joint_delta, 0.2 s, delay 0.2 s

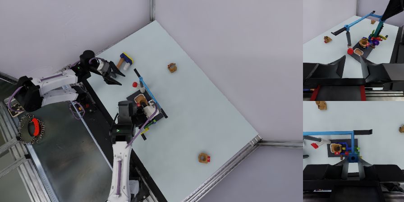R joints 54 89 82 -55 36 50, 265 -60 212, 70 -3 -71, -7 -100 -2, 29. L joints 12 57 21 18 64 17, 273 212 173, 59 -80 -12, -80 -59 0, 50. Camera 217 -169 955, 15 21 -97, 81 -59 0

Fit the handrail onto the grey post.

R500505488508502491487 L500500500500500500501
